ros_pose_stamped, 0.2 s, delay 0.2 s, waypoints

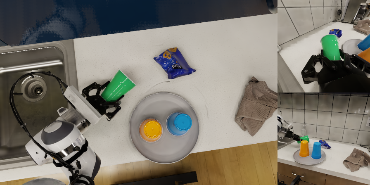R 611 83 73, 55 -72 -43, -79 -61 0, 69. Camera 441 23 907, 18 -3 -98, -14 -99 0
pose: {position: {x: 0.6112, y: 0.0832, z: 0.0731}, orientation: {x: 0.759, y: -0.375, z: 0.477, w: 0.236}}
gripper: {position: 0.0687}

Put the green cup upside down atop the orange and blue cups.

pose: {position: {x: 0.6112, y: 0.0832, z: 0.1331}, orientation: {x: 0.759, y: -0.371, z: 0.481, w: 0.235}}
gripper: {position: 0.0685}
